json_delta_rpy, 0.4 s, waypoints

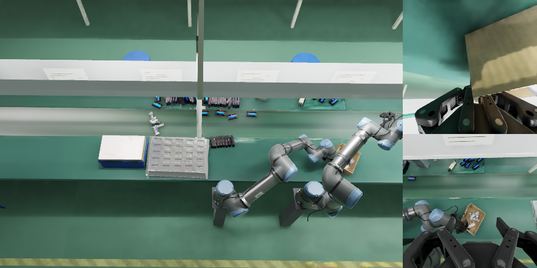R 307 -655 510, 46 1 -89, 0 -100 -1, 87. L 219 -613 40, -37 -59 -71, 74 -65 16, 7. Camera -759 472 2286, 50 0 -87, 1 -100 1

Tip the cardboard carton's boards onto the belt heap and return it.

{"right": {"position": {"x": -0.1, "y": -0.1, "z": 0.2}, "rotation": {"roll": 0.0, "pitch": -0.1, "yaw": -0.1}}, "left": {"position": {"x": -0.9, "y": 0.3, "z": 23.5}, "rotation": {"roll": -1.8, "pitch": 1.6, "yaw": 0.0}}}
